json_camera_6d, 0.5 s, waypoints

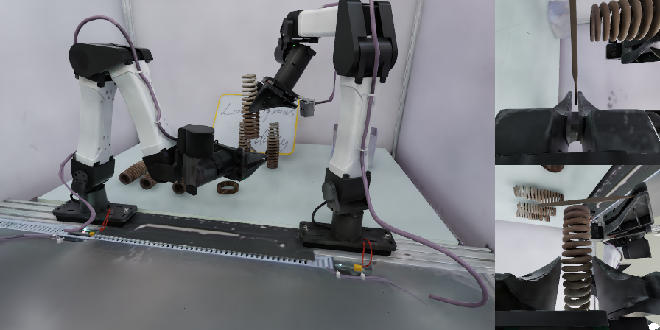R 13 -148 793, -52 83 21, 19 35 -92, 48. L 29 -18 740, 60 -26 76, 8 -92 -38, 4. Camera 403, 0 -93 -36
{"right": {"position": [0.013, -0.148, 0.793], "rotation": [0.833, 0.439, 0.337, 0.188, 0.349, -0.918], "gripper": 0.048}, "left": {"position": [0.029, -0.018, 0.740], "rotation": [-0.798, -0.287, 0.530, 0.082, -0.923, -0.376], "gripper": 0.004}}

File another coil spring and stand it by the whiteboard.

{"right": {"position": [0.009, -0.155, 0.786], "rotation": [0.804, 0.476, 0.356, 0.196, 0.352, -0.915], "gripper": 0.003}, "left": {"position": [0.025, -0.021, 0.759], "rotation": [-0.829, -0.278, 0.485, 0.092, -0.924, -0.372], "gripper": 0.000}}
